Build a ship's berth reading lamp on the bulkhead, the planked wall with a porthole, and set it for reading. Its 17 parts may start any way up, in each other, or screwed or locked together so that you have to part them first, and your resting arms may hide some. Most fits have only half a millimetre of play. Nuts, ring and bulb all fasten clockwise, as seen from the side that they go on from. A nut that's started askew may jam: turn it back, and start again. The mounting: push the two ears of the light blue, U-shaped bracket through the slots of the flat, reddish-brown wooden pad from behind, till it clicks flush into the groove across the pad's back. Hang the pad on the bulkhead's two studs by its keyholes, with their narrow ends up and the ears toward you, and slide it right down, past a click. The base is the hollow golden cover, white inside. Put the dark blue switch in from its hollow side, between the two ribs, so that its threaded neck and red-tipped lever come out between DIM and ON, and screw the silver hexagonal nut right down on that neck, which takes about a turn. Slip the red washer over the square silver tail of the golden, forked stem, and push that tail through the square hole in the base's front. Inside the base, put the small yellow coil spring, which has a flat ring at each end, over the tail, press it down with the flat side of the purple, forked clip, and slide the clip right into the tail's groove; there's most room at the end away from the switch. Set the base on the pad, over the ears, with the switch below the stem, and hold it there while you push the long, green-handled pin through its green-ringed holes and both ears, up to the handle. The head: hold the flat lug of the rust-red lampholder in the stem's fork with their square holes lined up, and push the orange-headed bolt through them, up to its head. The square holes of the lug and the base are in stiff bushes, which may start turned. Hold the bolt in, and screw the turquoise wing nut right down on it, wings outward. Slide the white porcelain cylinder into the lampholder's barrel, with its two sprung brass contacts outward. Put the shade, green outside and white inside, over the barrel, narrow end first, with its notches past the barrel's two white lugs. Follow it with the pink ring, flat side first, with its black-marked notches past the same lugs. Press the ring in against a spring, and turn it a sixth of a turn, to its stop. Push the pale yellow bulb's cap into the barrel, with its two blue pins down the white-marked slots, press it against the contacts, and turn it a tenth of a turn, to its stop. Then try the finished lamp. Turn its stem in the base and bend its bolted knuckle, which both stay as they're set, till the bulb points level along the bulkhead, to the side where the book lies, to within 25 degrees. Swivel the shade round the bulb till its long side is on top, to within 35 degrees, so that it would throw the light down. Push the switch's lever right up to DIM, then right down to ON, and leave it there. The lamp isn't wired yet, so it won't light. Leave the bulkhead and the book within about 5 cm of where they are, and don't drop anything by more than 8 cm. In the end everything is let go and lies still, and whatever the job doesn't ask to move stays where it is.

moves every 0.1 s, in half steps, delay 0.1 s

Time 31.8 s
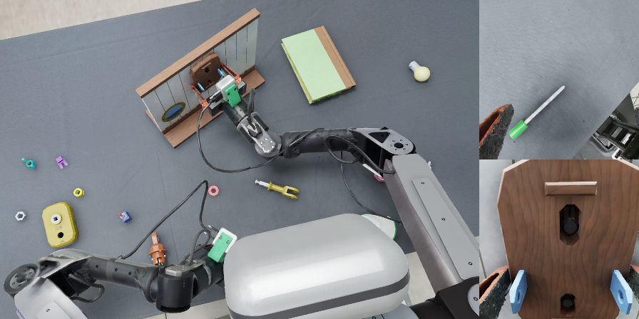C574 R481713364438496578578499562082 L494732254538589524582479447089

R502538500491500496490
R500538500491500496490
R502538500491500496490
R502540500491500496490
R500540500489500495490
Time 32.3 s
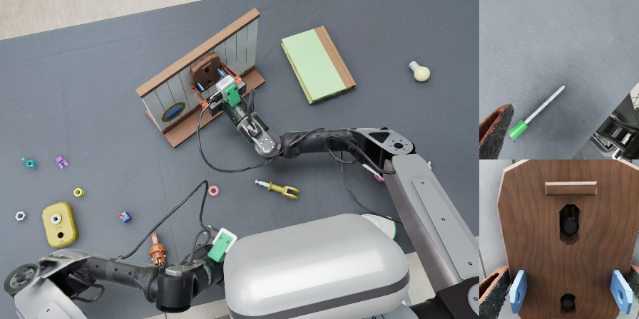C574 R481713364438495578578499562082 L494732254538589524582479447089

R500500500500500500490
hold
R500504498
R502508498
R502508498
R502508498
R502508498
R502508500
R502506500
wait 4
R500506498
R500506498
R500504498
R498504498
R498518498
R500520498
R500522500501500496490
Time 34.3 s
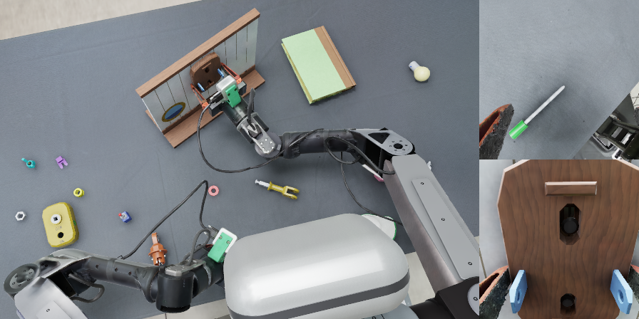C574 R481713364438494578578499562082 L494732254538589524582479447089

R500524500501500494490
R502526500499500494490
R500528500499500494490
R500528500497500495490
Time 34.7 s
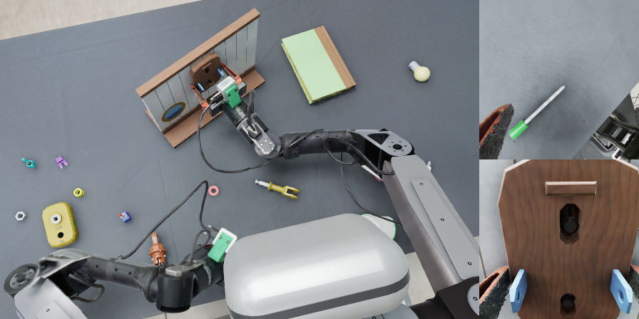C574 R481713364438493578578499562082 L494732254538589524582479447089

R500530500494500499490
R500530500494500501490
R500532498491500502490
R500534498490500500490
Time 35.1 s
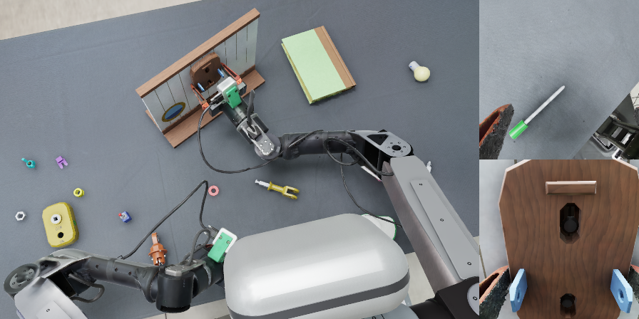C574 R481713364438491578578499562082 L494732254538589524582479447089

R500534500490500498490
R500536500493500496490
R500538500494500492490
R500538498493500494490
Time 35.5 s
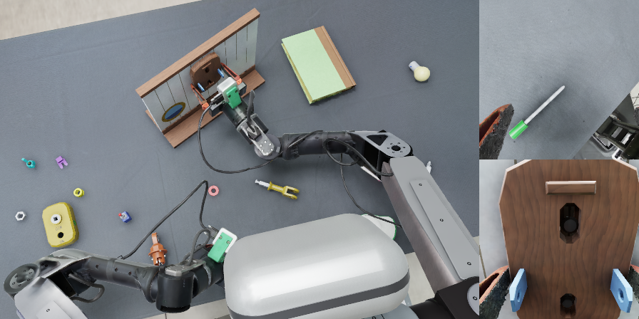C574 R481713364438491578578499562082 L494732254538589524582479447089

R500540500493500494490
R500540500493500494490
R500542498491500494490
R500540498491500494490
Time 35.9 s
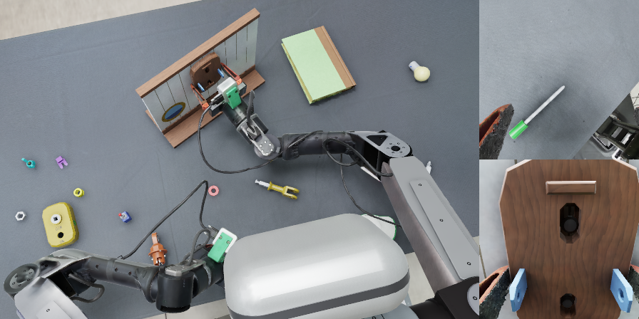C574 R481714364438490578578499562082 L494732254538589524582479447089

R500542498491500494490
R500542498491500494490
R500544500491500494490
R500500500500500500490
hold
R500504498
R500504498
hold
R500504500
R500504500
R498504498
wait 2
R500506500
R500506500
R500506500
R500506500
R500516502
R498518502
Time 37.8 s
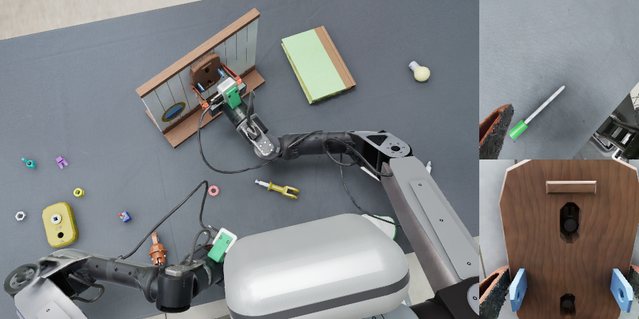C574 R481714364438490578578499562082 L494732254538589524582479447089

R498520502501500496490
R499520504502500492490
R499520504499500494490
R499520504499500494490
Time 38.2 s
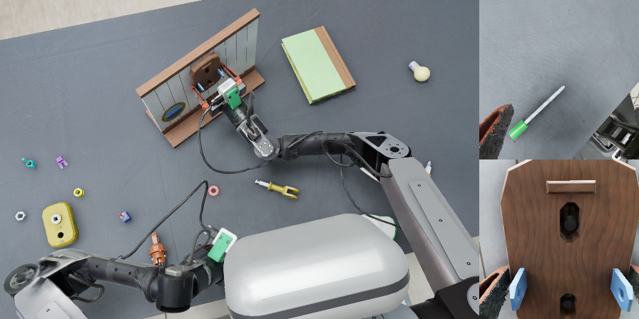C574 R481714364438489578578498562082 L494732254538589524582479447089

R499520504497500495490
R499522504494500499490
R498522502494500501490
R497522503491500502490
R497522503491500502490
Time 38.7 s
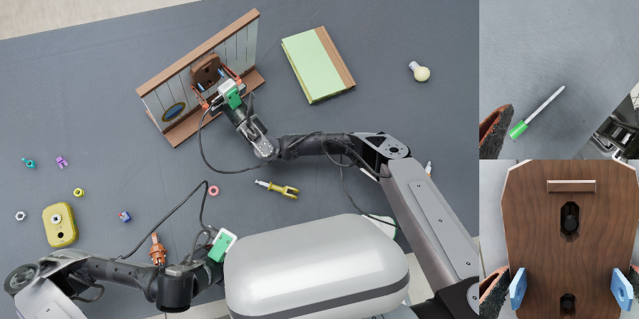C574 R481714364438488578578499562082 L494732254538589524582479447089

R498522502492500500490
R498522502495500497490
R497514503499500496490
R497512503
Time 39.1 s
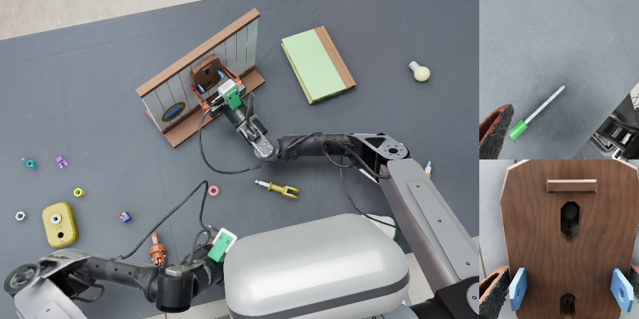C574 R480716364438489578578499563082 L494732254538589524582479447089

R499512504
R497514503
R497514503
R497514503
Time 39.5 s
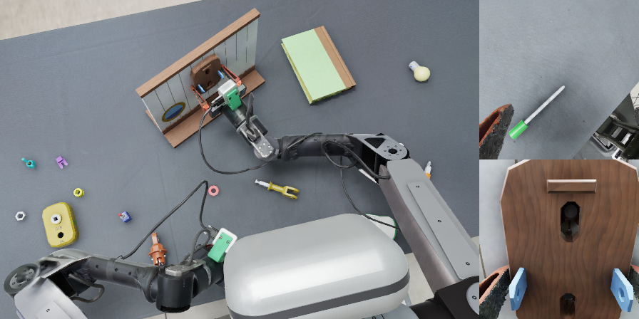C574 R481716364438489578578499562082 L494732254538589524582479447089

R499514504
R497516503
R497516503
R500500500500500500490
hold
